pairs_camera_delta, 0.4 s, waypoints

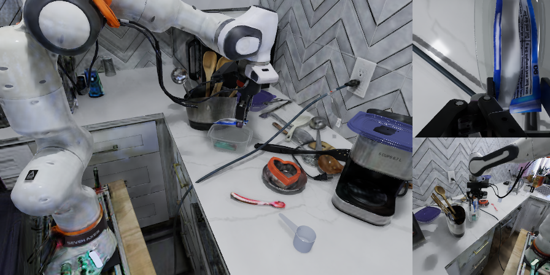R 119 -55 852, -9 81 57, 36 -51 78, 45. Camera 574, -1 -82 -57

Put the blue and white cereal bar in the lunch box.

position x=-2 y=-6 z=+10 rotation rx=+1.2 ry=+2.2 rz=+0.4 grip=-40
